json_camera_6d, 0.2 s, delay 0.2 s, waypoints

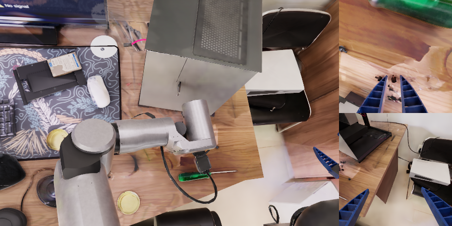R 484 94 759, -46 -54 70, 88 -37 29, 102. L 64 99 885, -3 24 97, -91 40 -13, 23. Camera 866, 16 -29 -94
{"right": {"position": [0.484, 0.094, 0.759], "rotation": [-0.103, -0.752, -0.651, 0.880, -0.374, 0.292], "gripper": 0.102}, "left": {"position": [0.064, 0.099, 0.885], "rotation": [0.419, 0.884, -0.208, -0.908, 0.399, -0.131], "gripper": 0.023}}

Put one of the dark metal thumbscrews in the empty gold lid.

{"right": {"position": [0.484, 0.094, 0.759], "rotation": [-0.103, -0.752, -0.651, 0.880, -0.374, 0.292], "gripper": 0.102}, "left": {"position": [0.065, 0.099, 0.886], "rotation": [0.415, 0.886, -0.208, -0.909, 0.394, -0.134], "gripper": 0.000}}
